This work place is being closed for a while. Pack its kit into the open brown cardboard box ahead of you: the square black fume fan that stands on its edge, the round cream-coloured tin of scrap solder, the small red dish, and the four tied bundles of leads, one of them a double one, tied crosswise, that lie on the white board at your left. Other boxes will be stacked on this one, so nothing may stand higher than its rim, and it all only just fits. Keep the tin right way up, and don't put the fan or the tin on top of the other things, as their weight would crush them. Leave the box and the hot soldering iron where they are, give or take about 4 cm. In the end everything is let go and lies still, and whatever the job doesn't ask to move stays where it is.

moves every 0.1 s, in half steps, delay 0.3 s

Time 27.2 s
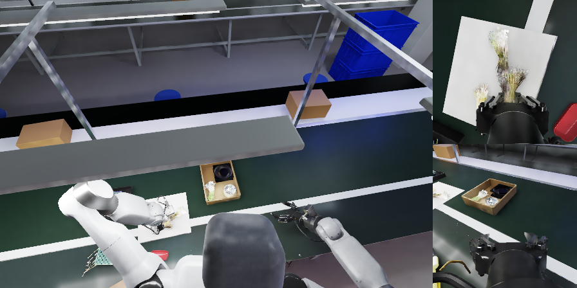C551 R576779371450564558574496567087e637698245 L422810356489598514550517415023e398651322

L564420552503536501490
L591460567502556499490
L608488575502572499490
L608496577502580499490
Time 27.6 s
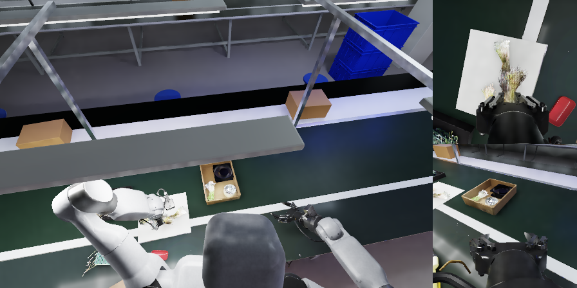C551 R576779371450564558574496567087e637698245 L427795359490599514544516411023e404641318

L609500573500582500490
L608500575500582500490
L608500575502582499490
L608500577502582499490e539534549
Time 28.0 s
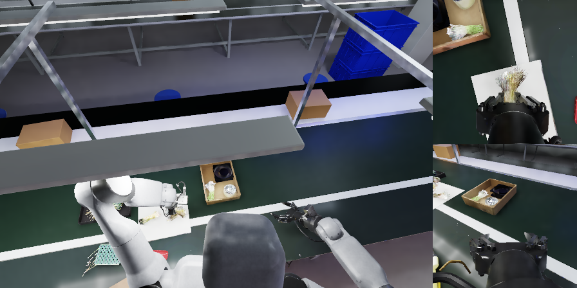C551 R576779371450564558574496567087e637698245 L449792373500599517486517402023e419639327

L608500575500582500490e529546551
L613500578501582497490
L612498580501582497490
L609500579502582499490e535570555
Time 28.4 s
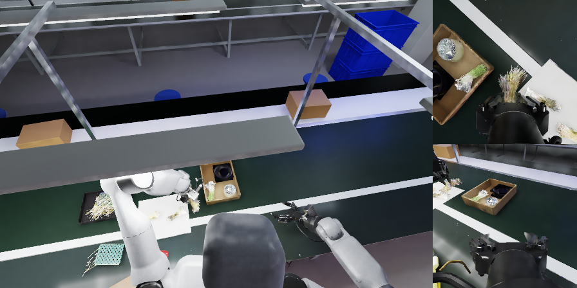C551 R576779371450564558574496567087e637698245 L469793387510599513433516428023e430645337

L607498578502566499490e526580554
L610498575501550497490
L588498559503530497490
L566498547504512499490e517554526
